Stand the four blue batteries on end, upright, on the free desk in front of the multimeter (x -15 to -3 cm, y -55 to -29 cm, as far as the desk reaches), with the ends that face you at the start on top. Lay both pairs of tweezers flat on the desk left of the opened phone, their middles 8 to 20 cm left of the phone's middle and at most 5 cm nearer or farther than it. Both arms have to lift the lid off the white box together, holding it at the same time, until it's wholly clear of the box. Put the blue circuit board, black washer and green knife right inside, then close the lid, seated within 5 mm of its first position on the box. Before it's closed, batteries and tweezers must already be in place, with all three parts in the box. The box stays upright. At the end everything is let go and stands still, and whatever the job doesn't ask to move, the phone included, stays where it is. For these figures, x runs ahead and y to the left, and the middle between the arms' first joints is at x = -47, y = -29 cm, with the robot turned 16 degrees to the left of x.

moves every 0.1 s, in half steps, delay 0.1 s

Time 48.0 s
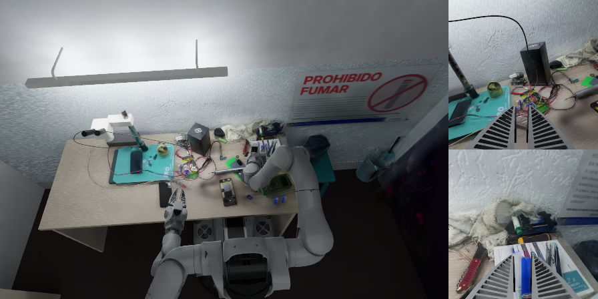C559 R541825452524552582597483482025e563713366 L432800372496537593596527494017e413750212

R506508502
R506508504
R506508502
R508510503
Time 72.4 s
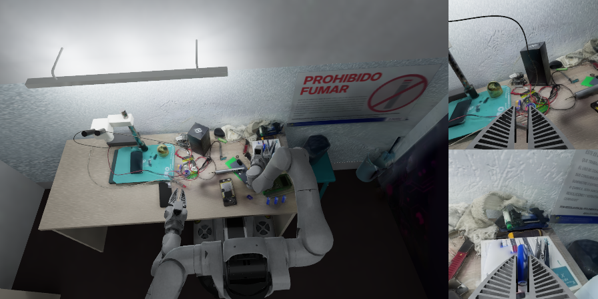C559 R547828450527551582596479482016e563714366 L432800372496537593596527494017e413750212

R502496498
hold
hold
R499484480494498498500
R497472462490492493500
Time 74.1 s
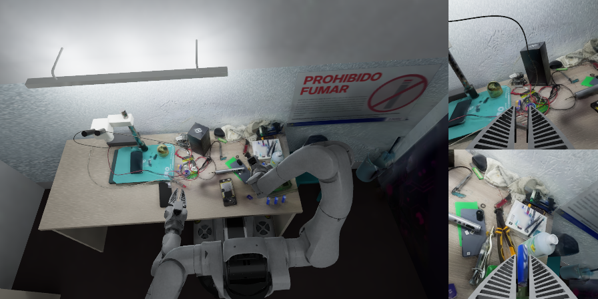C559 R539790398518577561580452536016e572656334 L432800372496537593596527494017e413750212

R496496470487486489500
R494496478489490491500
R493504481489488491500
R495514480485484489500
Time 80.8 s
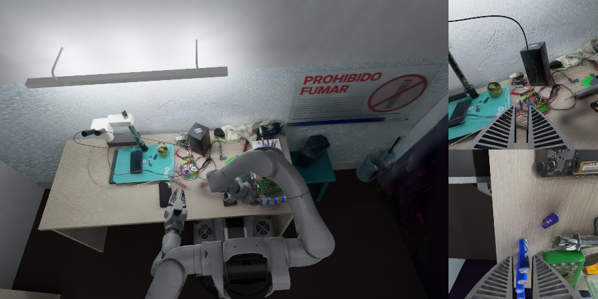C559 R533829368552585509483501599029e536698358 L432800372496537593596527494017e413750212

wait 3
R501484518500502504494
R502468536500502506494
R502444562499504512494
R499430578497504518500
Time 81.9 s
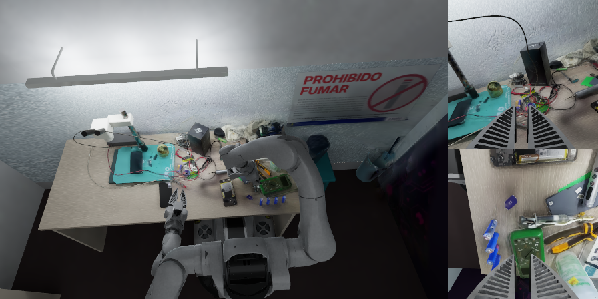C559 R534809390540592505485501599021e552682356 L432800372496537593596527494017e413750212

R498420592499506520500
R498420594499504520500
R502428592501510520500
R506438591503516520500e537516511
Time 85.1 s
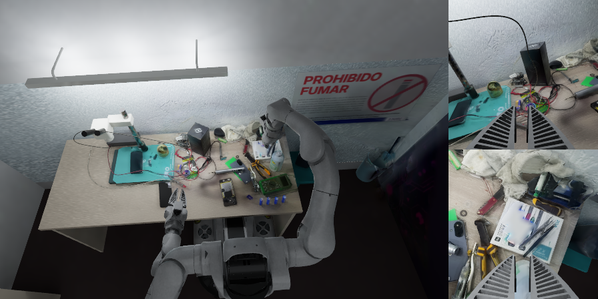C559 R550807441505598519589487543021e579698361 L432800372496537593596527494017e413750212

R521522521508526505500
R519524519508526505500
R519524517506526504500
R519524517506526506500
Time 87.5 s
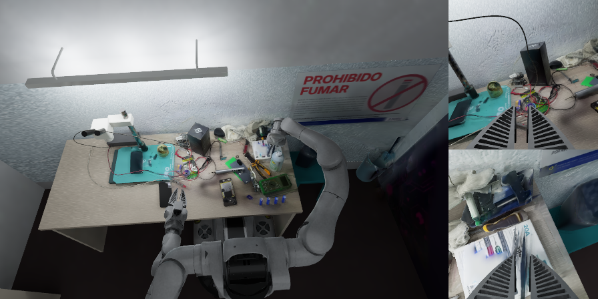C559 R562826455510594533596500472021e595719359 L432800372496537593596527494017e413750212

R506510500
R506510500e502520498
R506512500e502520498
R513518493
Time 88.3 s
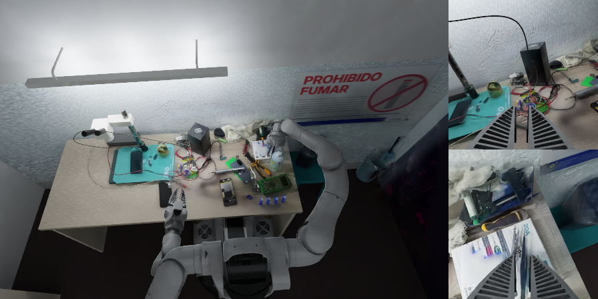C559 R562828455509594534596501472021e595722359 L432800372496537593596527494017e413750212

R510512499
R508512499
R508512499
R508512499
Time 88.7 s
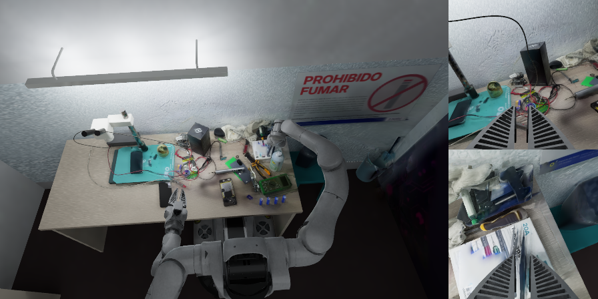C559 R562829455509594534596501472021e595722359 L432800372496537593596527494017e413750212

R508510499
R508506499
R508506501
R508506501
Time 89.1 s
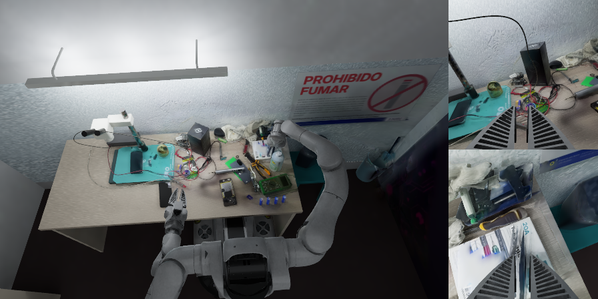C559 R562830455509594533596500472021e595722359 L432800372496537593596527494017e413750212

R506504500
hold
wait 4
R498510500
R496520498
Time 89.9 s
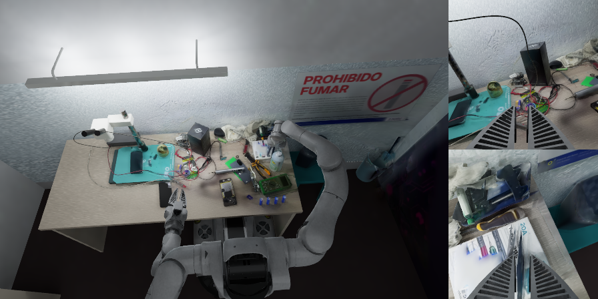C559 R563830455510594533596500471021e595723359 L432800372496537593596527494017e413750212

R498516498
R498514498
R500516500
R500512498
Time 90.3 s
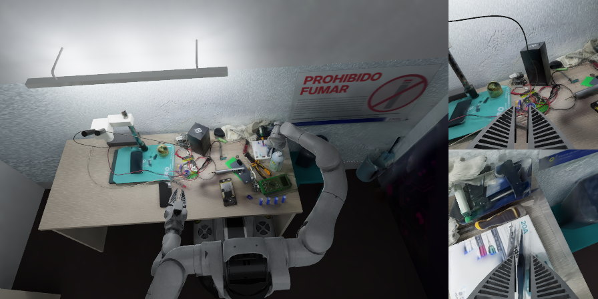C559 R563834455510594533596500471021e595724359 L432800372496537593596527494017e413750212

R500508498
R498506500
R498506500
R500504500e500514498
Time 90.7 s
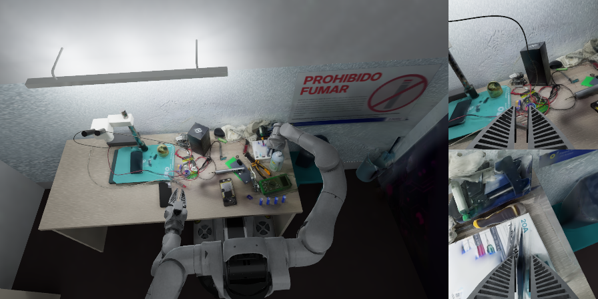C559 R563835455510594533596500471021e594725359 L432800372496537593596527494017e413750212

R500502500500498500495e502512498
R502504494498500500495
R502502494498500500492
R500500496498500500494
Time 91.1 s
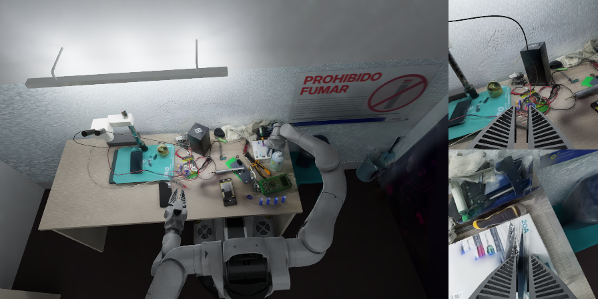C559 R563836455510594534596500472014e595727359 L432800372496537593596527494017e413750212

R498500496498500500495
hold
hold
hold
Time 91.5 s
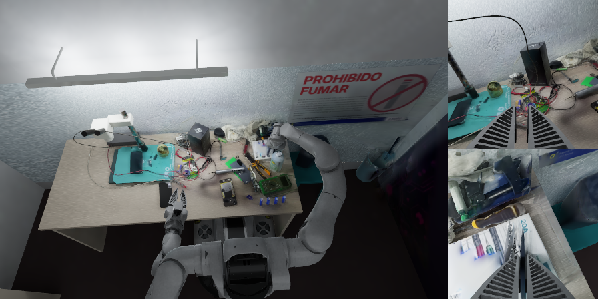C559 R563836455510594533596500472008e594727359 L432800372496537593596527494017e413750212

hold
R498486500
R496470502
R496458506
R496454506
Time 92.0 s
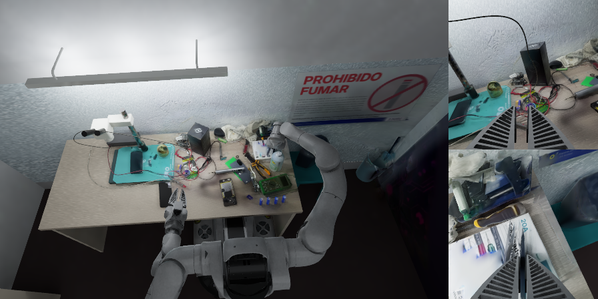C559 R563833454510594532596499472008e594726359 L432800372496537593596527494017e413750212

R498470504
R500486504
R500496502
R500496502
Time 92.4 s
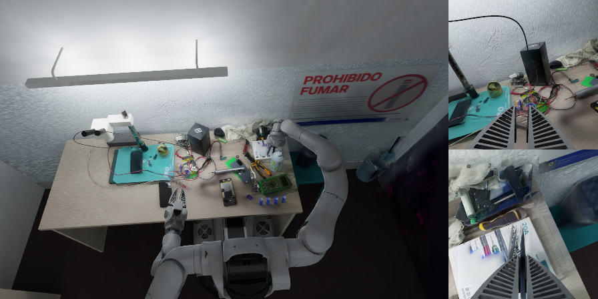C559 R562829455510594533596499472008e595723359 L432800372496537593596527494017e413750212

hold
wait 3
R480486493502496502500
R463472485504492504500
R439448480506488506500
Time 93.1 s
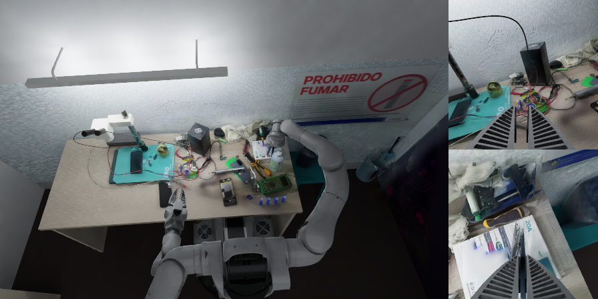C559 R559827453508594533597501474008e596722358 L432800372496537593596527494017e413750212

R424432475508484507500
R412424472509480509500
R412424472509480509500
R414424472509482509500
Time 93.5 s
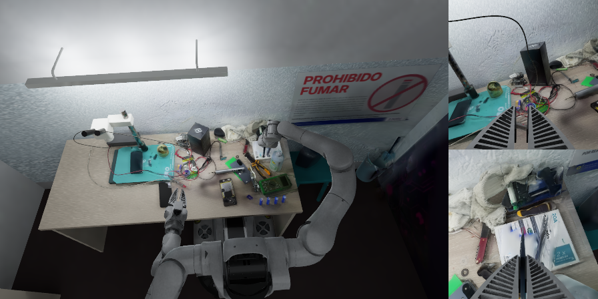C559 R541813446497593538599508488008e600714356 L432800372496537593596527494017e413750212

R414426472510482507500
R412428470510482507500
R410428470509482509500
R412428468507482509500
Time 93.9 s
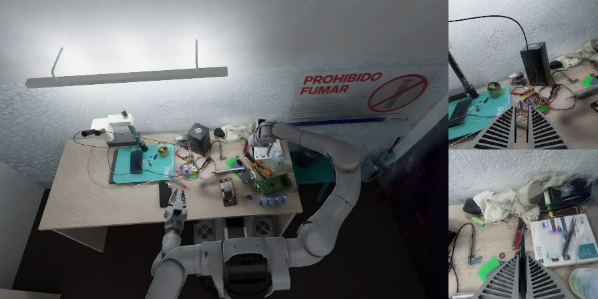C559 R525801440489590542599512500008e601709355 L432800372496537593596527494017e413750212

R412430468507482509500
R436456476506486506500
R459484481502492502500
R469496486500494500500
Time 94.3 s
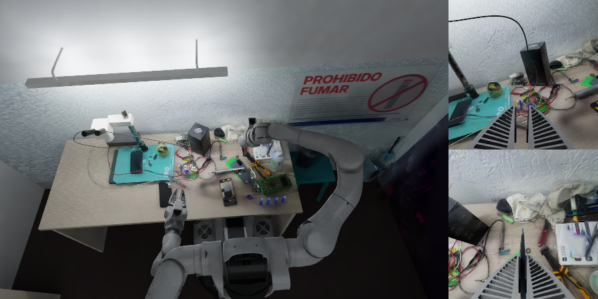C559 R511790434480588543598516511008e600705354 L432800372496537593596527494017e413750212

R469494486502494500500
R473496486502494502500e490480501
R473494486e490478501
R482494493
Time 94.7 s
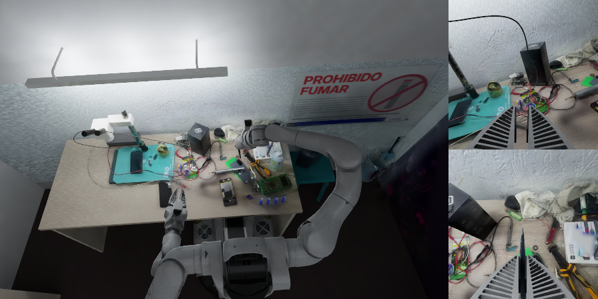C559 R505790430478588543597517516008e598703355 L432800372496537593596527494017e413750212

R482504493500496500500
R481512489500496498500
R477516482500494498500
R479518483
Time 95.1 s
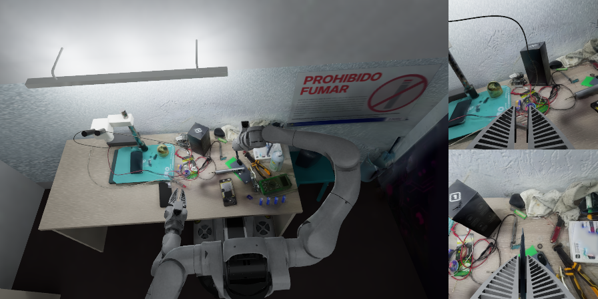C559 R502791428477588542597516519008e596701356 L432800372496537593596527494017e413750212

R483514489500496498500e488490503
R483516489e484488505
R483516487500496498500
R481518485
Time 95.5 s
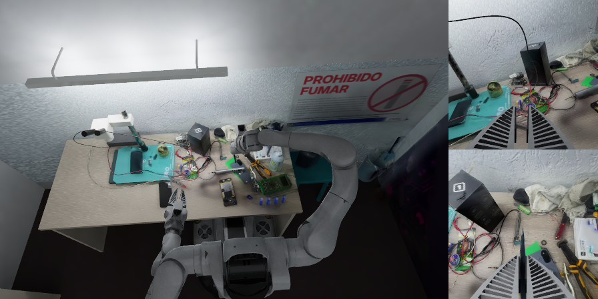C559 R499793425478588542597515521008e594700357 L432800372496537593596527494017e413750212

R481520485500496498500
R487518489
R489520489498496498500
R487522487
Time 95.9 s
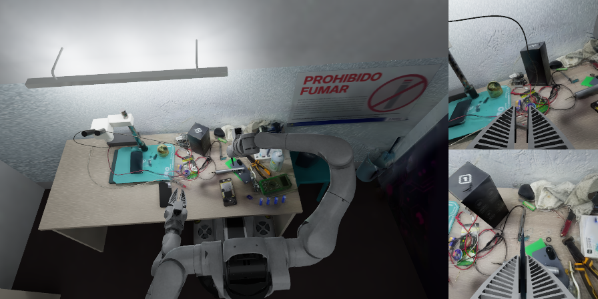C559 R495796422477589541596514523008e592701358 L432800372496537593596527494017e413750212

R483524485500496498500
R481524483500496498500
R487518487
R489518489500496498500e484494505
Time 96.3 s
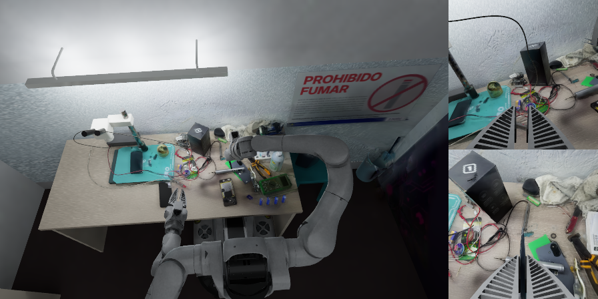C559 R492799419477589540596513526008e590701359 L432800372496537593596527494017e413750212

R487520487500496496500e479494507
R481518485
R479518485498496498500
R487516487
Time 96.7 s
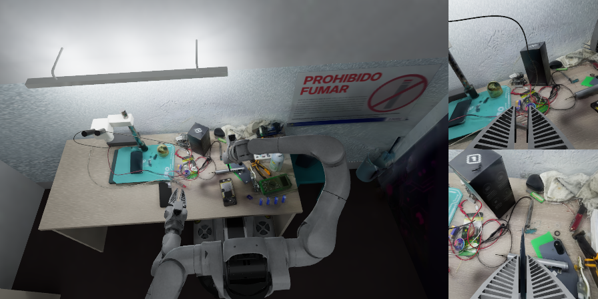C559 R489803416478589539595511528008e586701360 L432800372496537593596527494017e413750212

R485516487498496498500
R483520485
R481522483500496498500
R481520485
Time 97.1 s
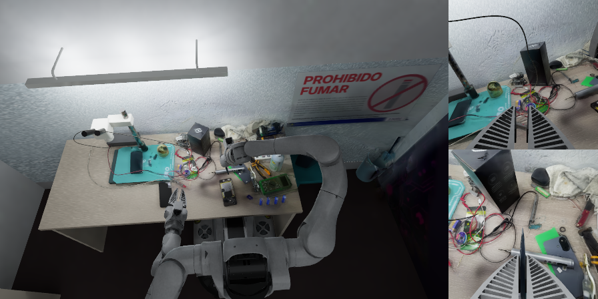C559 R487805414478590538595510530008e584702361 L432800372496537593596527494017e413750212

R485514489500496498500
R485514489
R483518487500496498500
R481520485500496498500
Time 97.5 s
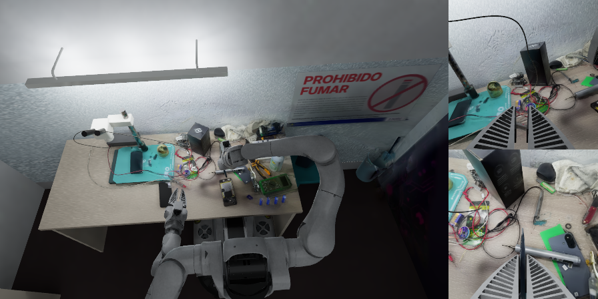C559 R484808411479591537594509532008e581703362 L432800372496537593596527494017e413750212

R481520485500496498500
R484514493
R485514491500496498500
R483516491e478498504
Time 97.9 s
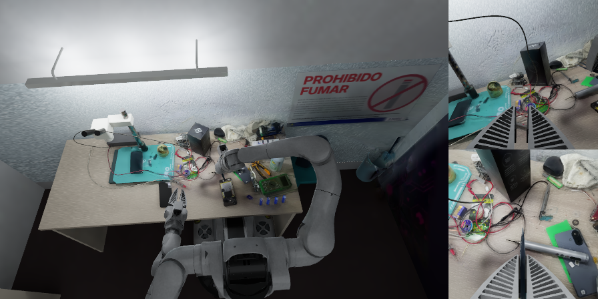C559 R481812407479591536593508535008e577704363 L432800372496537593596527494017e413750212

R481520487500496498500e476500504
R481520487500496498500
R487514491
R487516489500498500500
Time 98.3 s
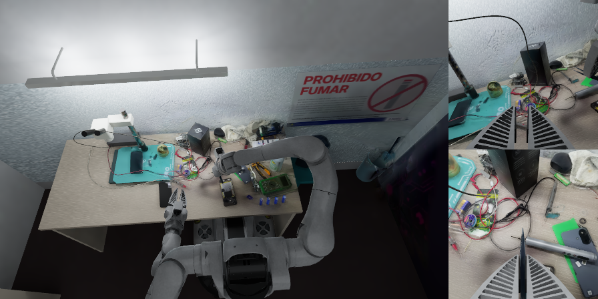C559 R478815404479591535592506538008e574704364 L432800372496537593596527494017e413750212

R483520489498498498500
R481522485498496498500
R481522483500496498500
R487516487
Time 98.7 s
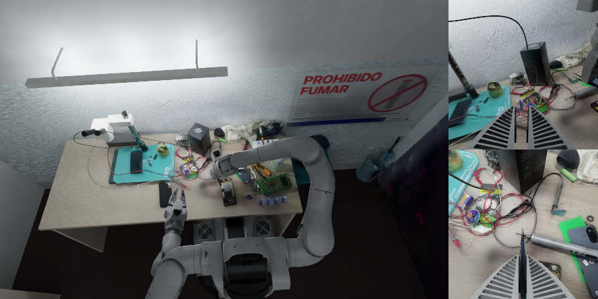C559 R475818402480592534592505540008e570706365 L432800372496537593596527494017e413750212

R485516489500496498500
R483518487
R481520485500496498500
R481520485500496498500
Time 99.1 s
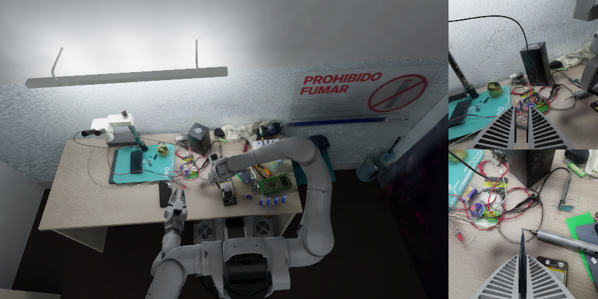C559 R472821398480592533591504542008e567707365 L432800372496537593596527494017e413750212

R485512491
R483512491500496498500
R481516491
R481520485500496498500
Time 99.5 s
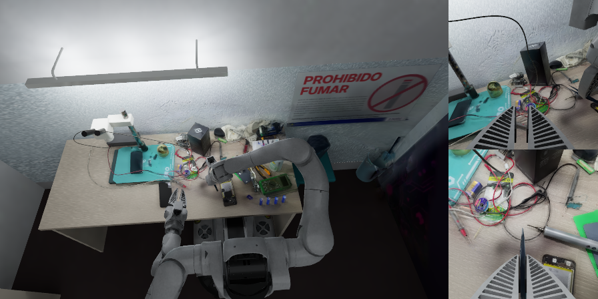C559 R470824396481593532590503544008e564709366 L432800372496537593596527494017e413750212

R481520485500496498500
R484514493
R483514491500496500500
R481516489500496498500e476504498
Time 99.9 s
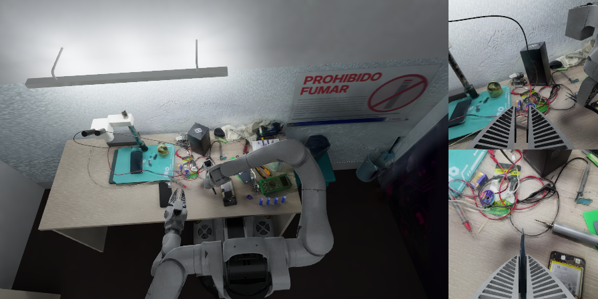C559 R467827393481593531589502546008e560711366 L432800372496537593596527494017e413750212

R479520485e472506498
R481522483498496498500
R487516489
R489520485498496498500
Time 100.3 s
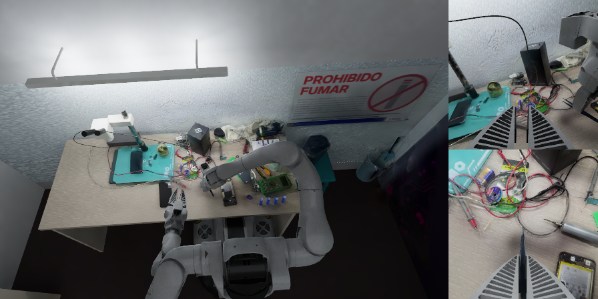C559 R463829391482593531587501549008e556712366 L432800372496537593596527494017e413750212

R485524483
R483528481498496498500
R487526485
R491528489500496498500
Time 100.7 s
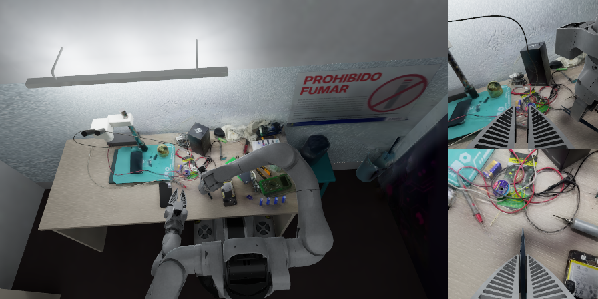C559 R460833388482594529586501551008e552715366 L432800372496537593596527494017e413750212

R494530496
R496526498
R496524498
R496524502
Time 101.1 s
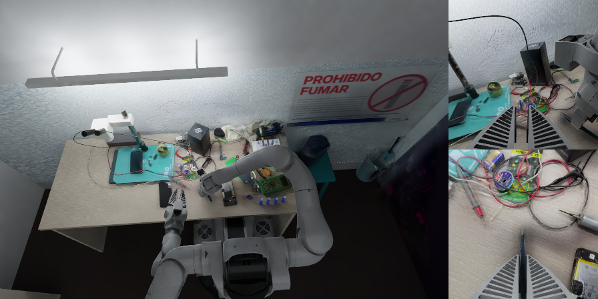C559 R460838387483594529585500552008e550717365 L432800372496537593596527494017e413750212

R498524502
R498518502
R498514502
R498510504500500502514
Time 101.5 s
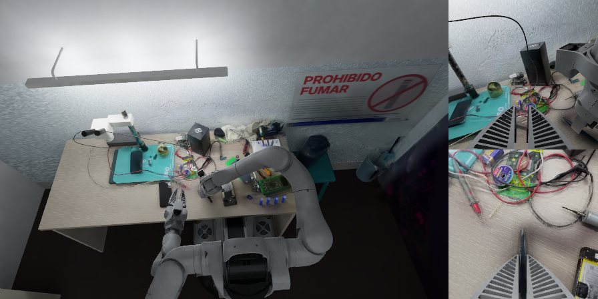C559 R460841386483594529585500552008e550719365 L432800372496537593596527494017e413750212

R498506504500500502514
R498504504500502500510
R500504504
R500504500
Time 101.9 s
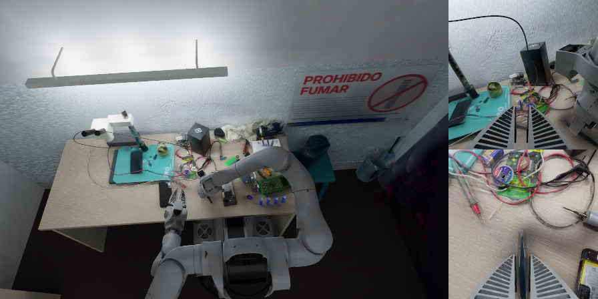C559 R459841387482594529585500552020e550720365 L432800372496537593596527494017e413750212

hold
hold
R502472500
R502442502
R496450504
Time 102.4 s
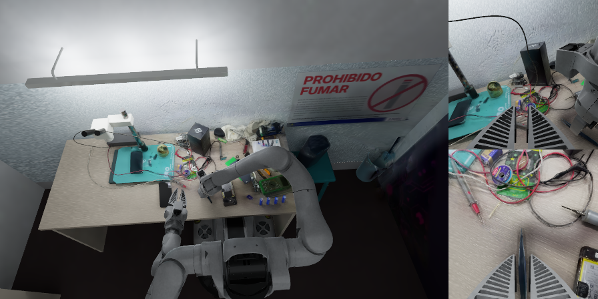C559 R460839386483594529586500551020e550719365 L432800372496537593596527494017e413750212

R500478504
R500494498
R500496498
R498496496
R498496496
R498496498
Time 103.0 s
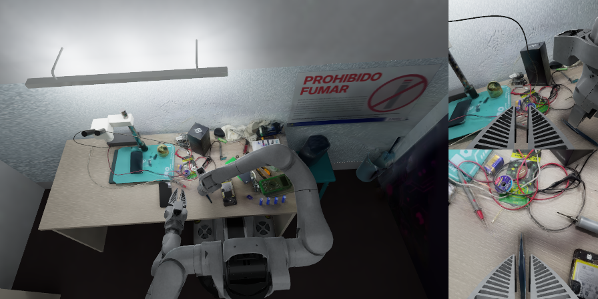C559 R459835387482594529586500551020e551715365 L432800372496537593596527494017e413750212

hold
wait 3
R515486513502502500500
R528474526502504500500
R551454548502510502500
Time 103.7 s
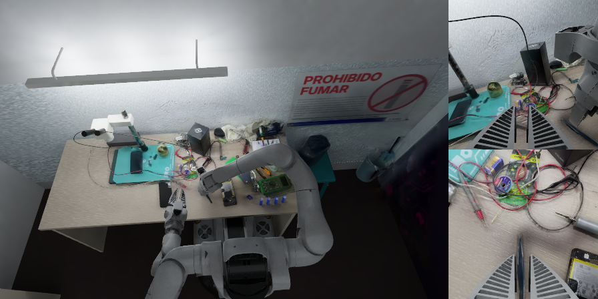C559 R461833388483594530586500551020e553714365 L432800372496537593596527494017e413750212

R566440561504512502500
R573432569504514502500
R575432569504514500500
R575432569504514502500
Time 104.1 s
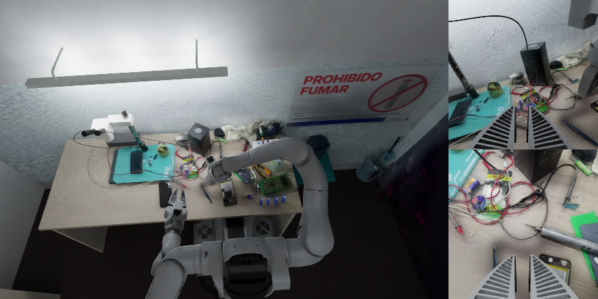C559 R473821399484593533590500544020e564706365 L432800372496537593596527494017e413750212

R575432569504514502500e567472487
R576434567502514502500e563476484
R574432567502514502500
R573430571504516502500
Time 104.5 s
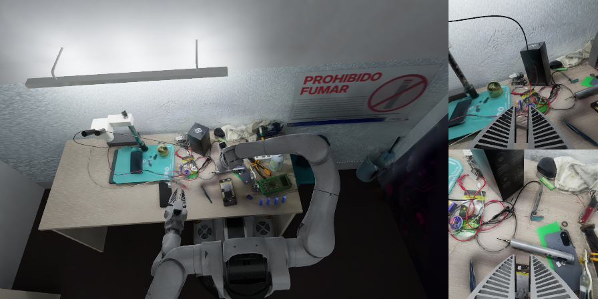C559 R489806413486592536594501535020e578699362 L432800372496537593596527494017e413750212

R577432571504516500500
R577434569504516500500
R577434569504514500500
R559460552504512500500
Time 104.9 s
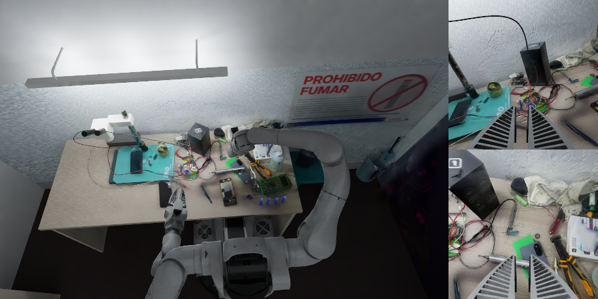C559 R503793426489591539597500526020e585695358 L432800372496537593596527494017e413750212

R540484533502510500500
R531498522500508500500
R531498522500508500500
R531498520502508500500
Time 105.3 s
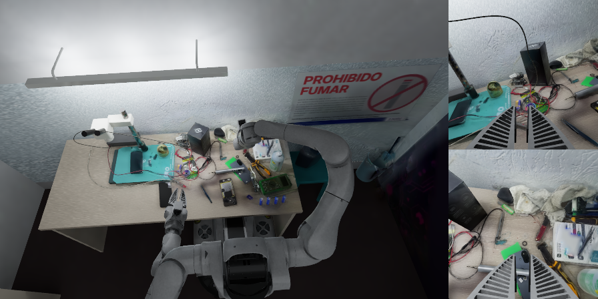C559 R509791430491591540598501521020e588694357 L432800372496537593596527494017e413750212

R529498520502508500500
R527504520502508500500
R529510520500510500500e500494498
R531514522500510500500e500496498
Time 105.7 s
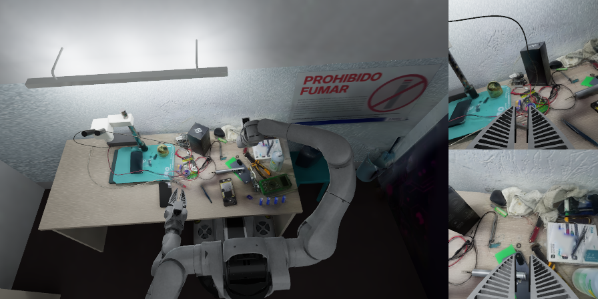C559 R514791433493591541599501516020e590694356 L432800372496537593596527494017e413750212

R521510521502508500500
R515510517502508500500
R519514515502508500500
R525520516502508500500
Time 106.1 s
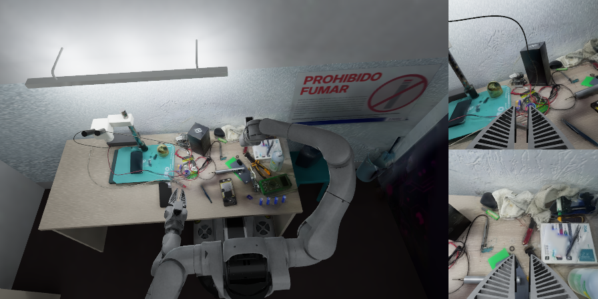C559 R518793436495591542599501511020e590694356 L432800372496537593596527494017e413750212

R529522516500510500500
R527522514500510500500
R519516511500508500500
R519518511500508498500
